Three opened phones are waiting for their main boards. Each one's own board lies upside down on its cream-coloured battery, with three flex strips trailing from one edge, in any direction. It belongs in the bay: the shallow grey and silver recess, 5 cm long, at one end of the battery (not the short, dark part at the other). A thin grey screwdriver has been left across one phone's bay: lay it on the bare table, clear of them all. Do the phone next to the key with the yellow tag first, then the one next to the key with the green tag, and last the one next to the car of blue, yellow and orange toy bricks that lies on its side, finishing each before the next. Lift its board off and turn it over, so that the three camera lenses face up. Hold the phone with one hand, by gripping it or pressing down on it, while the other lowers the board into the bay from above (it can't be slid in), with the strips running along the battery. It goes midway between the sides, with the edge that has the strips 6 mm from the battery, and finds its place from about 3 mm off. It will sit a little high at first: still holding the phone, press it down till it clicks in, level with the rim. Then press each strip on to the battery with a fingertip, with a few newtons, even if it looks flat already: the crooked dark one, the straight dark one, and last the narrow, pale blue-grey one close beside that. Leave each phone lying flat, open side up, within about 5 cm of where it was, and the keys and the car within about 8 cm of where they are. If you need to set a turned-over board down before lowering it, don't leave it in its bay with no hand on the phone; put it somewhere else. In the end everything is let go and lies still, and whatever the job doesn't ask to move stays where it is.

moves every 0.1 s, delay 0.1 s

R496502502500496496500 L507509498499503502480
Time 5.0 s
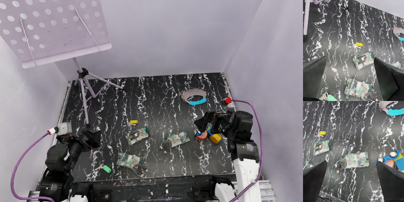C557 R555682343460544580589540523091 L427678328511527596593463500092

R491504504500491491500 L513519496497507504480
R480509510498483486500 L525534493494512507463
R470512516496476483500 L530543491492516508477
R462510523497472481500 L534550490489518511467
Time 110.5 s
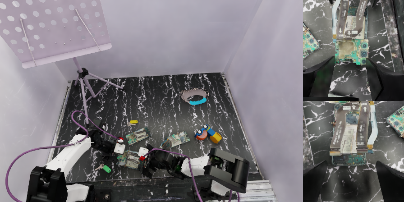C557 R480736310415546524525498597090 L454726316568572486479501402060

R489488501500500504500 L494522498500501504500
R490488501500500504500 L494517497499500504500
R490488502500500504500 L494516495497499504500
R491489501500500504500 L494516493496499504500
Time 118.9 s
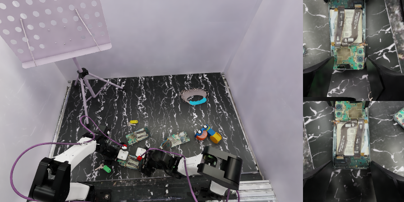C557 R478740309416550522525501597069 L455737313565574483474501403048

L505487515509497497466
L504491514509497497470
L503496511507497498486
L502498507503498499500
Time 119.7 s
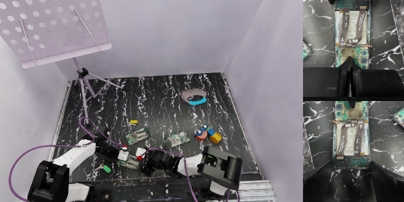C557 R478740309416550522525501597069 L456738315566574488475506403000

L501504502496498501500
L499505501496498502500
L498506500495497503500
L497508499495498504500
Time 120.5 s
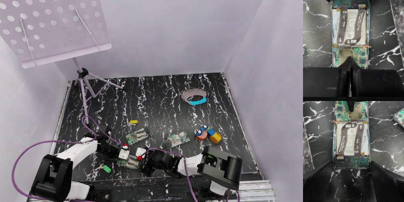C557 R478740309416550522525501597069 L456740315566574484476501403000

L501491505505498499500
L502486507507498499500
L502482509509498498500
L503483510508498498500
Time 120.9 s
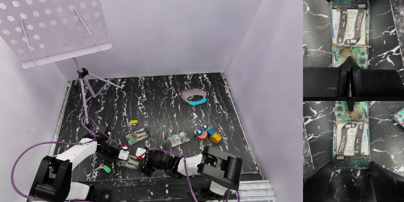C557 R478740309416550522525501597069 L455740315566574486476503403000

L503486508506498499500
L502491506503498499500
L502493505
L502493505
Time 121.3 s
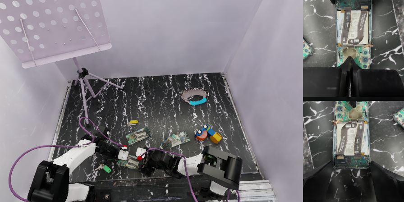C557 R478740309416550522525501597069 L456738316566574489476508403000

L502492505
L502492505
L502493505
L502494504
L502496504
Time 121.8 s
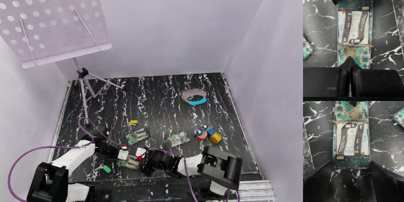C557 R478740309416550522525501597069 L456737316567574490477508403000

L502497504
L501497504
L501497504
L500498502
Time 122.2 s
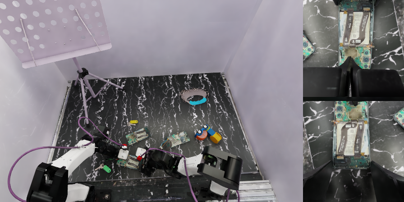C557 R478740309416550522525501597069 L456736316567574491478508403000

hold
hold
hold
R500500500500500500518
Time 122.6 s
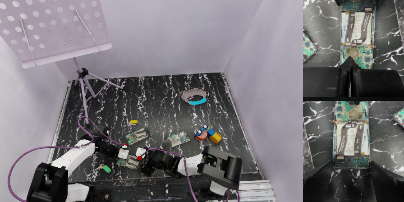C557 R478740309416550522525501597069 L456736317567574492478509403000

R500500500500500500518
R500500500500500500515
hold
hold
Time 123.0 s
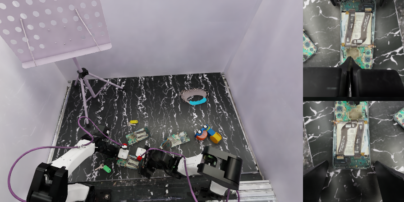C557 R478740309416550522525501597086 L456736317567574492478509403000

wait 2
R507491498501500503500
R514481497503500505500
R527466492502500505500 L508496497503501503500
R538453487501500504500 L515491493505501506500
R545447482499501501493 L532489484506501510500
R551453480497502497493 L543490480505498512500
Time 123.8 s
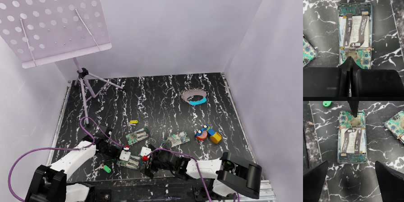C557 R482726308412541524526499597086 L459734315564576491473511404000

R556466476493502491492 L538501484501493513500
R557473475491502487500 L529510494498487513500
R552473477490502487500 L513515504496485511500
R547471478491502489500 L505517508496487509500
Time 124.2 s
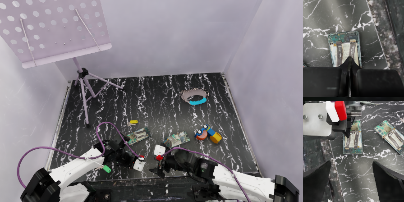C557 R495705303411537526527498596078 L471733307554583489467509406000

R541481480491502489500 L502511508498491505500
R536489482490503490500 L503505507500494502500
R528496486491503491500 L505501507501496500500
R521499490492503493500 L505501506501496499500
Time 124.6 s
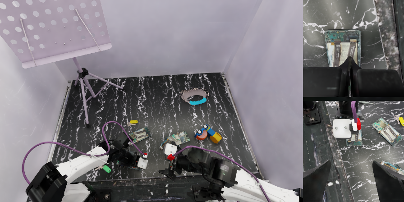C557 R505693299412540526528499596078 L470737307549586489474503404000

R514502493493502494500 L505501506501497499500
R509503496495502496500 L505501505501497499500
R506502498496502498500 L504501504
R504502499497502499500 L503501503
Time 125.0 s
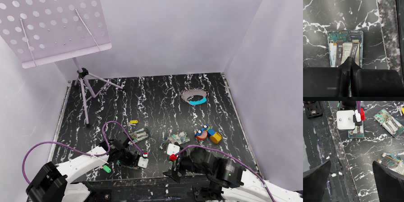C557 R509693297415546525528501596078 L471737308550586491475504403000

R503500499497502500500 L502501502
R502499500
R502498500
R501498500
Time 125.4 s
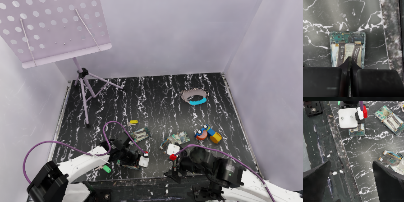C557 R510693297416548525529503596078 L471737309550586492477505403000

hold
hold
hold
hold
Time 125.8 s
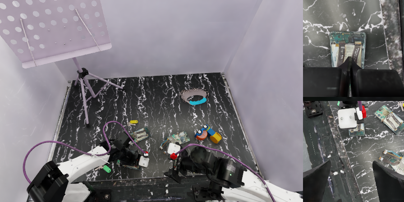C557 R510693297416548525530504595078 L471737309550586492477505403000

hold
L498504497498501502500
L497509495496501503500
L495513494495501505500
L493514493495500506500
L492514493495500506500
L491513493495500506500
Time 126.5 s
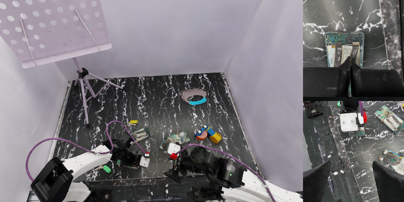C557 R510693297416548525530504595078 L471740308547587489476500403000

L492511494496500505500
L492510494496500504500
L492511494497500504500
L491511493497500504500
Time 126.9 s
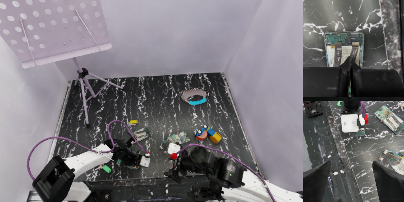C557 R510693297416548525530504595078 L471740308546588488476499403000

L496501497500500500500
L500492500503500497500
L501486501505500495500
L502481503507500493500
L505482512506500494500
L507487520505500496500
L505498519501500499500
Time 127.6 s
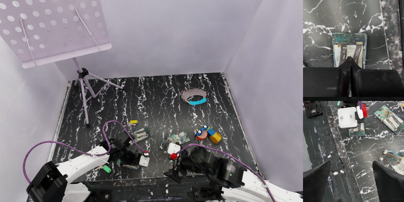C557 R510693297416548525530504595078 L473735310551586493476506403000

L502506515498501501500
L497511506497501503500
L496512501496502503500
L497506499
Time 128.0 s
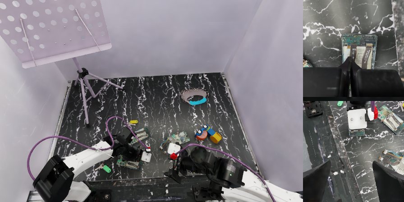C557 R510693297416548525530504595078 L474737314549587492477504403000

L498502500
L497500500
L497500500
L497500499
L497501499
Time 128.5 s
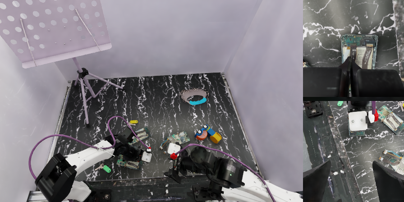C557 R510693297416548525530504595078 L474738314549587491476504403000

L497501499
L498501498
L499500497
L500500497
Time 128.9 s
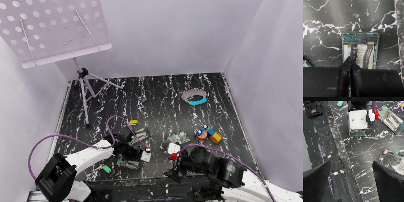C557 R510693297416548525530504595078 L473738315548587491476504403000

L501500497
hold
hold
hold
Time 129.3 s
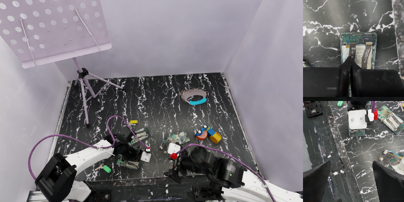C557 R510693297416548525530504595078 L473738314549587490475503403000

L499504499499499501500
L498508499498499502500
L496512497497499503500
L495514496496499504500
L494514496496499505500
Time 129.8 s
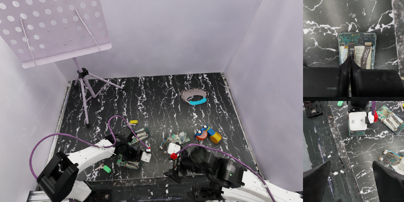C557 R510693297416548525530504595078 L473740314547587488475500403000

L493515495495499505500
L494513496496499505500
L494512496497499504500
L494513496498499504500
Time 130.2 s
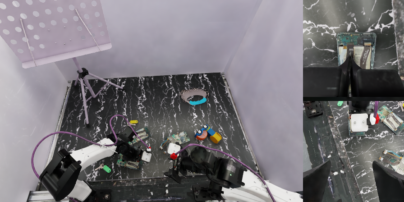C557 R510693297416548525530504595078 L472741313546588486475497403000

L493513496498499504500
L497503499502499500500
L501493502505499497500
L503486504507499495500
L504481505509499493500
L505482510508500494500
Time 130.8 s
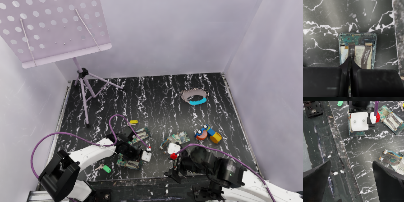C557 R510693297416548525530504595078 L473739314548587488475500403000

L505486514507500496500
L503498512502499499500
L502503512501499501500
L500509507499500502500
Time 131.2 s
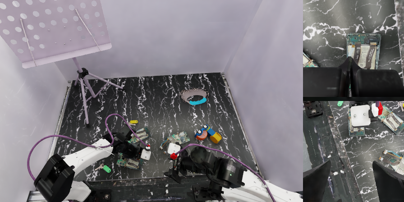C557 R510693297416547525530504595078 L474735317551586492476505403000

L499511503498500503500
L500506502
L501502503
L501499504
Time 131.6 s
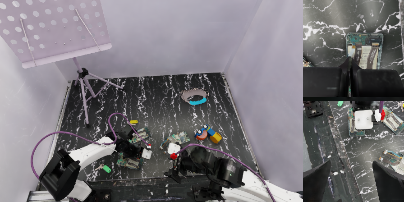C557 R510693297416547525530504595078 L474738317548587489476501403000

L501498504
L501498504
L501499503
L501499503
L500499503
L500499503
L500499502
L500500502
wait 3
L499504501500500501500
L497507500499500502500
L495512499497500504500
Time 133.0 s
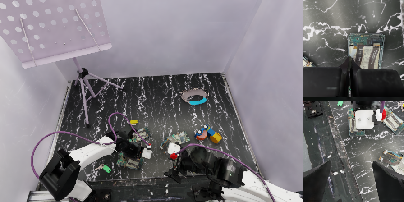C557 R510693297416547525530504595078 L474738318549587490476502403000

L494516497496499505500
L493517495495499506500
L492517495495499506500
L493514496496499505500
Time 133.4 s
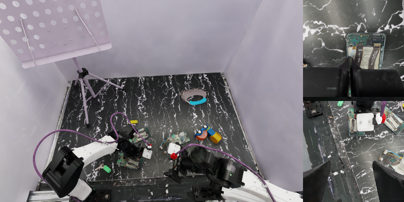C557 R510693297416547525530504595078 L474741317547587487476499403000

L493513496496499505500
L495509497498500503500
L497504498500500501500
L497505498
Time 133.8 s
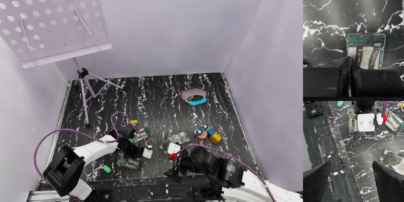C557 R510693297416547525530504595078 L474741317547588487476498403000

L497505498
L497505498
L497505498
L497505498
L497505498
L497505498
L497505498
L497505498
L497505498
L497505498
L497505498
L497505498
L500498500501500499500
L502492502502500498500
L503486504504500496500
L504479505506500495500
L505468505508500494514
L506460505508499493506
L521460510503489499540
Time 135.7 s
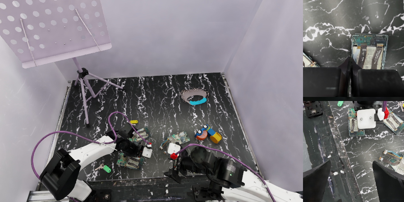C557 R510693297416547525530504595078 L475736319551586492476505403005

L536462514496479504531
L555469520492470508540
L563480519488464510532
L562491519486460511540
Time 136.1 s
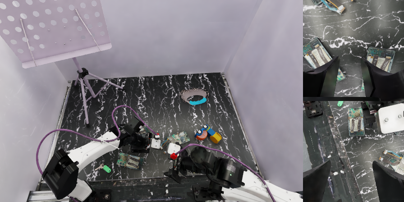C557 R510693297416547525530504595078 L488725327552585502489509401050

L561494520487458510531
L561495522489456508515
L561496521490456506500
L554500517491457505500
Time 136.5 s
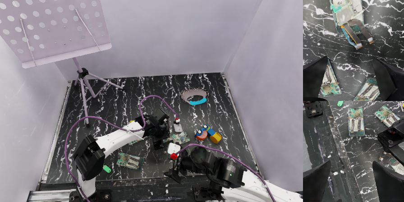C557 R510693297416547525530504595078 L510724337544589510523500403087

L547505514492458504500
L529515506493466505500
L517522501494474505500
L503523496494483506500
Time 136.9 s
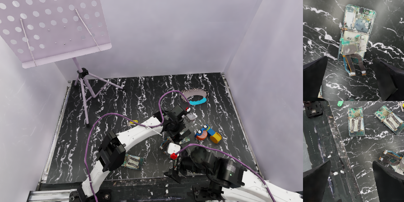C557 R510693297416547525530504595078 L526727344538590519553496416088

L499518495496489506500
L500507496498493503500
L502498496499495501500
L503494496500497500500
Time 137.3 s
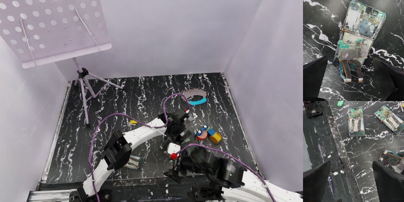C557 R510693297416547525530504595078 L526735343532593518561494421088

L503494496
L503494496
L503494496
L503494496
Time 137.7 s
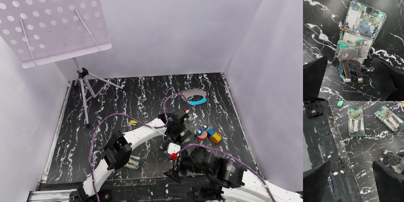C557 R510693297416547525530504595078 L526735343532593519562494422088

L502495497
L500497498
hold
hold
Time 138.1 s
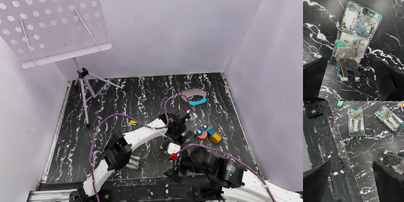C557 R510693297416547525530504595078 L527733342532593519563494423088

hold
hold
hold
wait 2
L499505500499500501485
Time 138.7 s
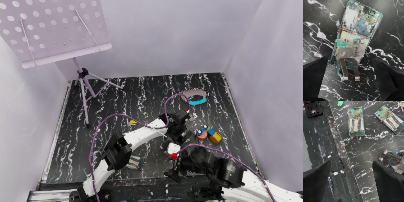C557 R510693297416547525530504595078 L526733342531593519563495423088

L499512500498500502485
L498517499498500503489
L498522498497500504500
L497523498497500505500
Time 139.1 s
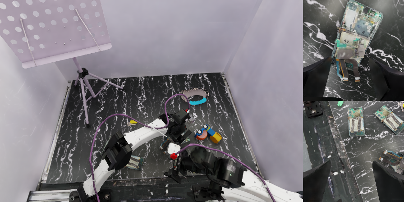C557 R510693297416547525530504595078 L526735342530593519563495423073

L497521498497500504500
L496519498497500504500
L496517498498500503500
L496517498498500504500
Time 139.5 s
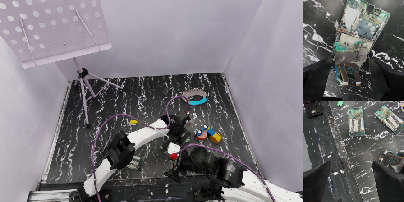C557 R510693297416547525530504595078 L526739342528595517564495423073

L496518498498500504500
L497511499498500502500
L498504500
L499504499
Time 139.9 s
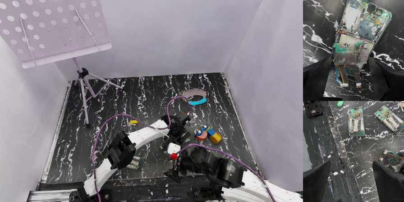C557 R510693297416547525530504595078 L526740342527595516564495423073

L499504498
L498505498
L497507498
L497507498
